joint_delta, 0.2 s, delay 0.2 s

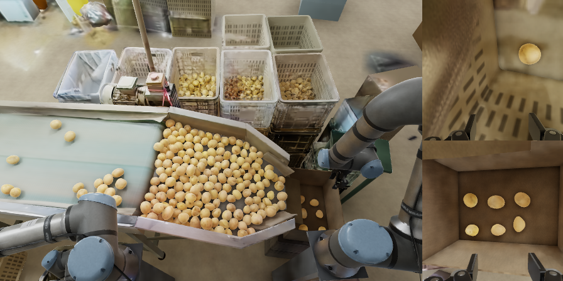R joints -100 -129 -133 -20 94 -90, 338 -563 -172, -20 11 -97, 96 -18 -21, 58. L joints 11 -181 -118 10 118 6, -42 636 -438, -40 -37 -84, 91 -7 -40, 61. Camera -123 36 950, 56 -1 -83, -6 -100 -3

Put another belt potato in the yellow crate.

R500500500500500500501 L515803276453459531506
